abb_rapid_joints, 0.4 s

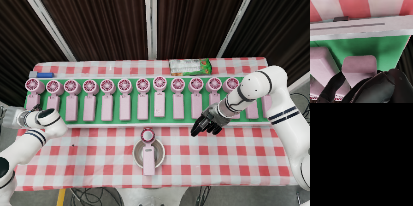R joints 67 -83 72 -50 86 91 -123, 371 -132 201, -36 89 -28, 40 -12 -91, 44, tips -30 95 116, -47 129 134, -42 84 79, -49 82 58, -69 84 49. L joints -54 -94 -33 -39 -36 71 51, 468 519 81, 61 -10 -78, 10 99 -5, 46, tips 17 93 119, 37 130 140, 40 86 94, 46 86 65, 62 90 52. Camera 209 -6 889, 37 1 -93, 3 -100 0
T_ROB_R: MoveAbsJ [67.2,-83.1,72.2,-49.7,85.9,91.0,-123.0], vmax, fine, tool0;
T_ROB_R: g_MoveTo 43.9;
T_ROB_R: Set_thumb [-30.4,94.9,116.0];
T_ROB_R: Set_index [-47.2,129.4,134.2];
T_ROB_R: Set_middle [-41.6,84.1,79.5];
T_ROB_R: Set_ring [-49.5,82.2,57.6];
T_ROB_R: Set_little [-68.6,83.6,49.1];
T_ROB_L: MoveAbsJ [-54.2,-93.5,-33.0,-38.7,-36.5,70.6,51.2], vmax, fine, tool0;
T_ROB_L: g_MoveTo 46.3;
T_ROB_L: Set_thumb [17.1,93.3,119.0];
T_ROB_L: Set_index [36.6,130.3,140.0];
T_ROB_L: Set_middle [39.8,85.6,94.1];
T_ROB_L: Set_ring [45.8,85.9,65.4];
T_ROB_L: Set_little [62.3,90.1,52.4];

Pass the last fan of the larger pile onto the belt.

T_ROB_R: g_MoveTo 50.4;
T_ROB_R: Set_thumb [-30.1,95.5,115.2];
T_ROB_R: Set_index [-47.2,129.3,134.2];
T_ROB_R: Set_middle [-41.5,84.1,79.4];
T_ROB_L: MoveAbsJ [-55.3,-98.3,-32.6,-31.0,-35.7,67.2,51.7], vmax, fine, tool0;
T_ROB_L: g_MoveTo 58.5;
T_ROB_L: Set_thumb [17.1,93.3,119.1];
T_ROB_L: Set_index [36.6,130.0,139.9];
T_ROB_L: Set_little [62.3,90.2,52.3];
